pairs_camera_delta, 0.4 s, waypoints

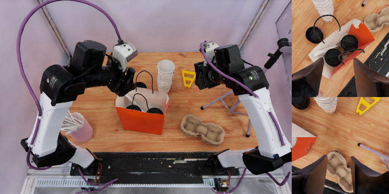R 227 -68 744, -25 -21 95, 93 -33 18, 37. L -60 -55 632, 65 -17 74, 64 65 -41, 50. Camera 945, -2 -52 -85

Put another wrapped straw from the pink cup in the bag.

done
